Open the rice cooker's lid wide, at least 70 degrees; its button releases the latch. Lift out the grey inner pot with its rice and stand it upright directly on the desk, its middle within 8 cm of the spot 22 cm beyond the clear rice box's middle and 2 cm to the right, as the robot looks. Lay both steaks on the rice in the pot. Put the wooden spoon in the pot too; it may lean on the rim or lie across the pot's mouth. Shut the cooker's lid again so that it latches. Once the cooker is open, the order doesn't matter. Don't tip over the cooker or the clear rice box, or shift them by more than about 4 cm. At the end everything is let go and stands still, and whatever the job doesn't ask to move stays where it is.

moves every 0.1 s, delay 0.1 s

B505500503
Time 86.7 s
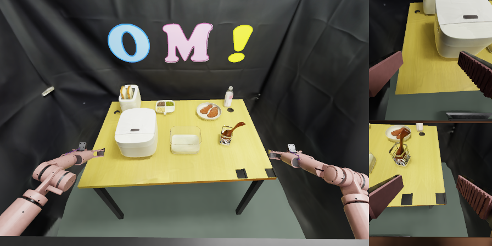C545 R618681379502567574600497500081e617626251 L390682380499568573600502500082e386626254 E500545

R502504497 L503498503 B510500506
R502504497 L503498503 B515500508
R501503498 L502498502 B518500509
R500502499 L503498501 B519500509
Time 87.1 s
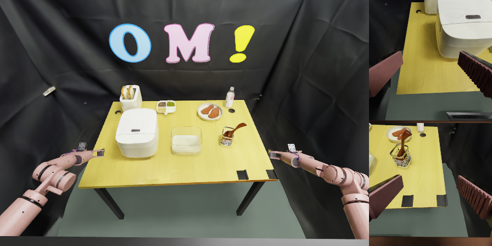C545 R617681380502567574600497500081e617626252 L389683381499568573600502500082e386626254 E500545

L502499501 B519500509
B519501509
B519501509
B519501509
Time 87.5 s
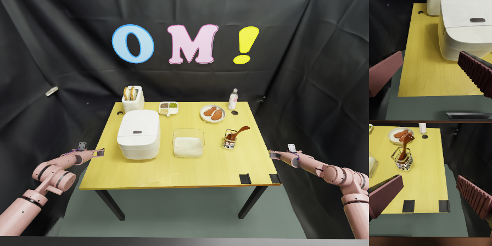C546 R618684381501567574600497502081e619629253 L390685379498568574600502501082e389628252 E500545

B519501509
B519501509
B519501510
B519502510
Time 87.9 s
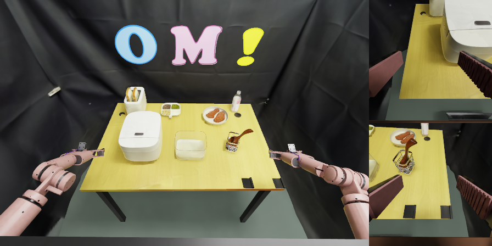C545 R614681383502567574600497500081e613626256 L386682385499568574600502500082e383625258 E500545

B519502510
B519502509
B519502509
B519501509
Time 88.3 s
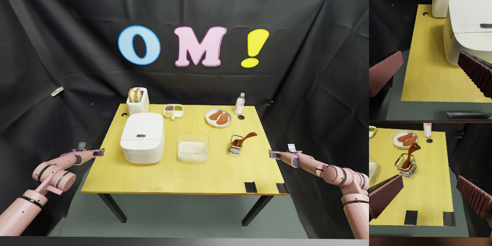C546 R618680380503567574600497500081e616626253 L390681383499568574600502499082e386625256 E500545

B519501509
B519501509
B519502509
B519502509
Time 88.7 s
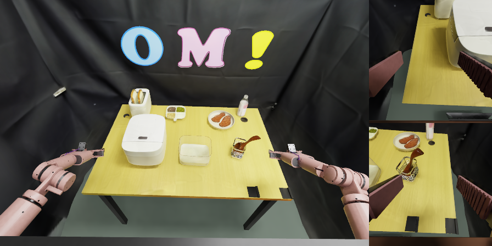C544 R614678383502567574600497500081e613623255 L386679384499568574600502500082e383623257 E500545

B519502510
B520502510
B520502510
B520501509
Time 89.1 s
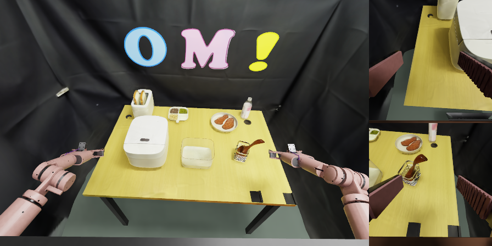C545 R618680381502567574600497501081e618625253 L391681381498568574600502501082e388625254 E500545

B519501509
B519501509
B519502509
B519502509
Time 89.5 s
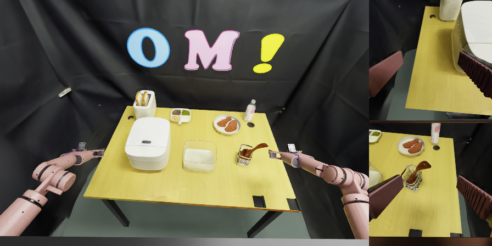C545 R616681377502567574600497501081e616626249 L388682377499568574600502500082e385625251 E500545

B519502509
B519502510
B519501510
B519501509
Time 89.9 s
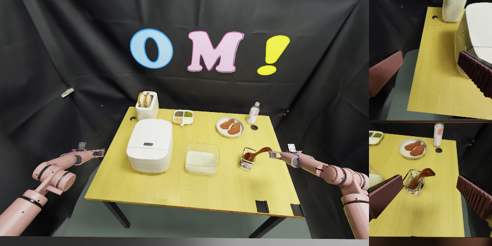C545 R618679380502567574600497500081e618624252 L391680382499568574600502500082e387624255 E500545

B519501509
B520501509
B520502509
B520502509
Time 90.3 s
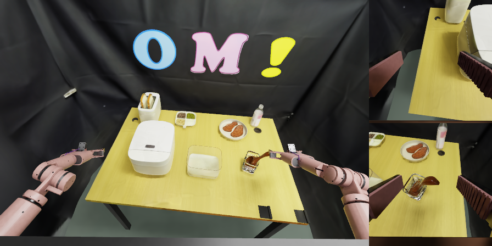C545 R615682379502567574600497500081e614628251 L387684381499568574600502500082e383627254 E500545

B519502509
B519502510
B519501510
B519501510
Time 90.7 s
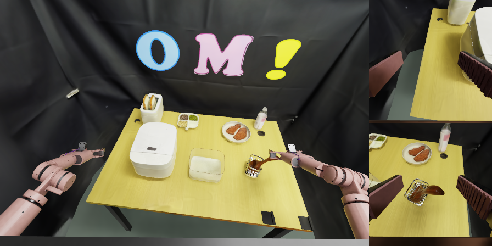C546 R620678382502567574600497500081e619623254 L392679384499568574600502500082e388622257 E500545

B519501509
B519502509
B519502509
B520502509
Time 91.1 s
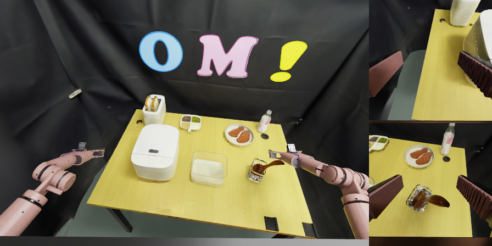C546 R614685379502567574600497500081e613630251 L387686381499568574600502500082e382630255 E500545

B520501510
B520501509
B520501509
B519502509
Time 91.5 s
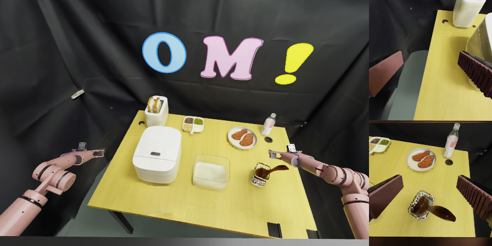C545 R616680381502567574600497500081e615625253 L388681383499568574600502500082e385625256 E500545

B519502509
B519502510
B519501510
B519501510
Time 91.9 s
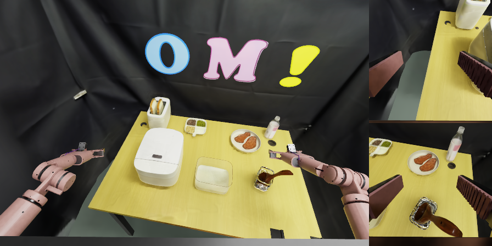C546 R622681380502567574600497500081e622626253 L395682382499568574600502500082e391626255 E500545

B519501509
B520501509
B520502509
B520502509
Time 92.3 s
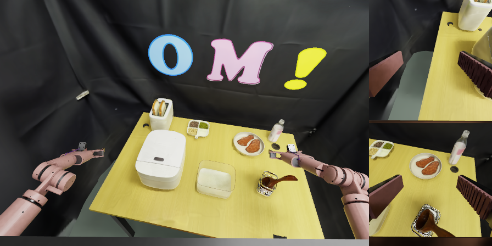C546 R616683379502567574600497500081e615628251 L389684381499568574600502500082e385628254 E500545

B520502509
B519501509
B519501509
B519501510
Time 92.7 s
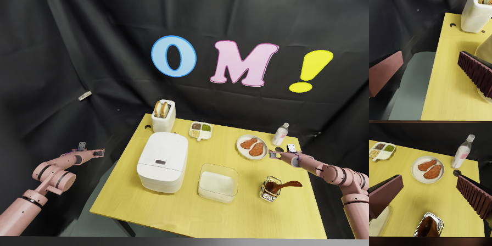C545 R614681384502567574600497500081e613626257 L387682387499568574600502500082e383625260 E500545

B519501510
B519502509
B519502509
B520502509
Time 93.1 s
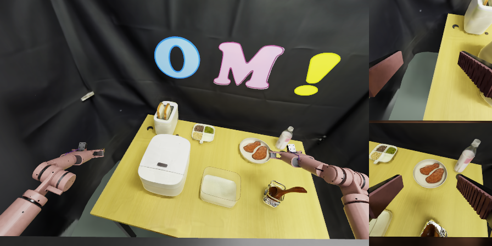C546 R617682381502567574600497500081e616627253 L389683383499568574600502500082e385626256 E500545

B520501509
B520501510
B520501510
B519501510
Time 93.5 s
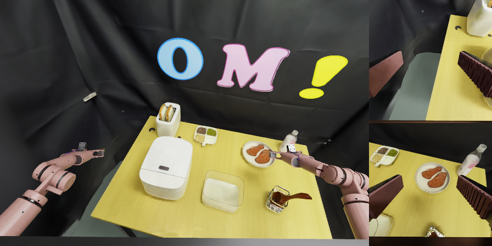C545 R618681381502567574600497501081e617626254 L390682382499568574600502500082e387625255 E500545

B519501509
B519501509
B519502509
B519502509
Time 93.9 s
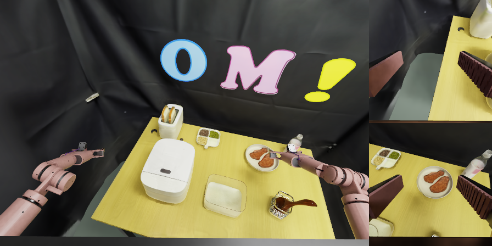C546 R618680380502567574600497501081e619625252 L391681380498568574600502501082e388624253 E500545

B520502509
B520501509
B520501509
B520501510
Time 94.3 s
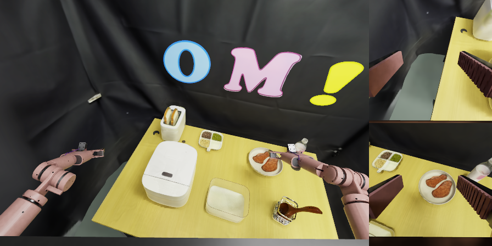C546 R618679383502567574600497501081e618624255 L390680383498568574600502501082e387623256 E500545

B519501510
B519501510
B519501509
B519501509
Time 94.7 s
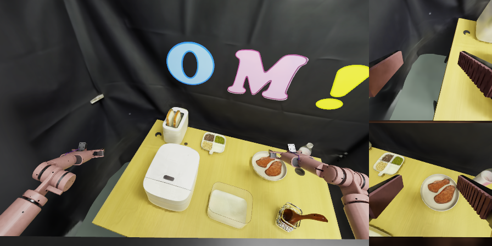C546 R618682379502567574600497500081e617627251 L391683381499568574600502500082e387627254 E500545

B520502509
B520502509
B520502510
B520501510
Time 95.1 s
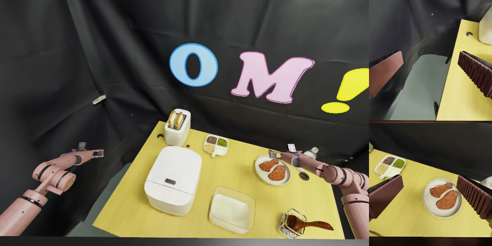C544 R614678384503567574600497499081e612623256 L386679387500568574600502499082e382622260 E500545

B519501509
B519501509
B519501509
B519501509
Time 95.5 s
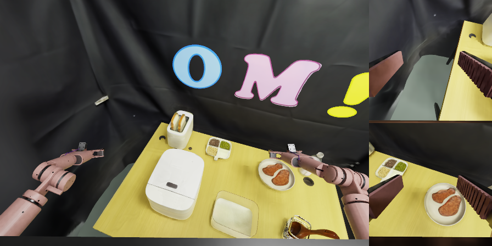C545 R615678382502567574600497500081e614623255 L387679385499568574600502500082e383622258 E500545

B520501509
B520501509
B520502509
B515501507
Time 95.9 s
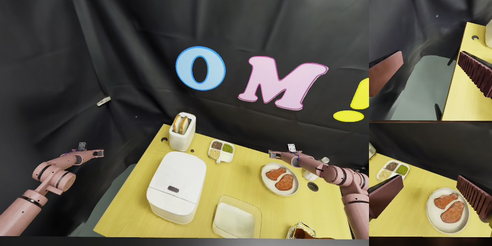C546 R615683380502567574600497500081e615628252 L388684382499568574600502500082e384627255 E500545

B510501504
hold
hold
hold
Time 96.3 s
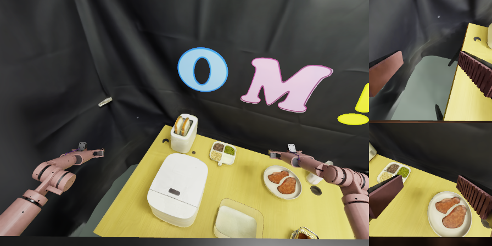C545 R619681381502567574600497500081e618626254 L391682384499568574600502499082e387626257 E500545

hold
L503501500e501500501
L511503500498503500500e501500504
L521507499496508501500e502500508
L530508499496511502500e503500510
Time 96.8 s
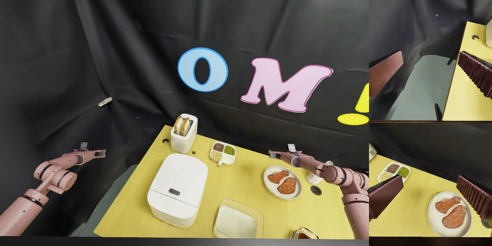C545 R619681381502567574600497500081e618626254 L395683384502569572600502496082e388626258 E500545

L539510497494514502500e503500513
L549510495493517502500e504499517
L556509492494520502500e505499518
L560508488494524502500e506498519
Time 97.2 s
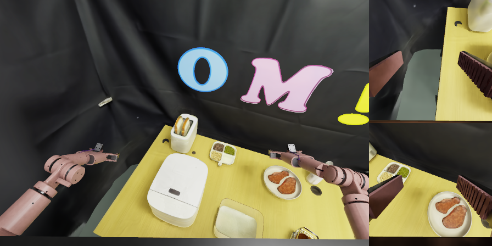C545 R619681381502567574600497500081e618626254 L413688382516576563596504472082e389625264 E500545

L563506483493526502500e506497521
L565502479494528502500e506496522
L565499474496530501500e507496521
L563496469496531501500e507495521
